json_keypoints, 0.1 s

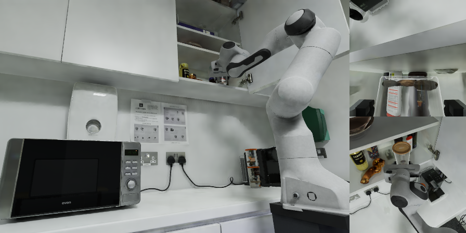R 556 -192 734, 85 -44 -27, 46 89 -1, 75. Camera -426 622 145, 88 -40 26, -40 -91 -4
{"arm": {"points": [453.4, -138.9, 766.0, 534.0, -234.6, 734.3, 577.9, -149.9, 733.6]}}

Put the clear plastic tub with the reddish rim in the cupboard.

{"arm": {"points": [470.3, -149.3, 763.1, 552.6, -242.4, 731.5, 593.8, -162.2, 731.0]}}
